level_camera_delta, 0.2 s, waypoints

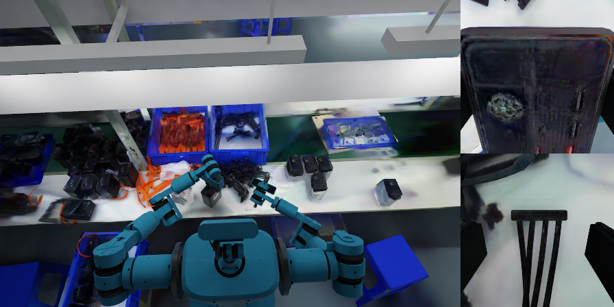R 183 1417 728, 13 88 46, 90 10 -43, 65. L -120 1314 671, 2 100 2, 80 0 -60, 70. Camera 1470, -1 83 56, 100 2 0

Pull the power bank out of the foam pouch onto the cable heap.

R500499502500501501503 L500505499500500500470
